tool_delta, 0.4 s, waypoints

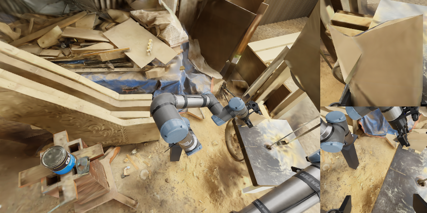R 580 693 199, -25 82 52, 90 -1 44, 87. L 593 968 567, 57 81 12, 27 -4 -96, 80. Camera 1698, 0 82 58, 100 0 0

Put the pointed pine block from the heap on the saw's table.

R500499499500500501501 L465574502485504524460
